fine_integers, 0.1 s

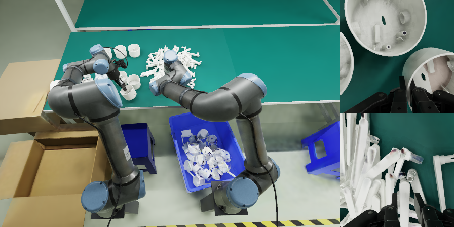R 726 -25 69, 27 -2 -96, -83 50 -24, 24. L 676 285 55, -18 -33 -93, -71 -60 35, 5. Camera -91 -3 1043, 50 -1 -87, -3 -100 0
72556,-2476,6886,-14421,25205,-2185,2434,67596,28496,5472,25150,-11282,-391,535

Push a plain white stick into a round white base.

73155,-2533,4655,-14410,25198,-2170,2456,67595,28495,5472,25140,-11290,-392,0
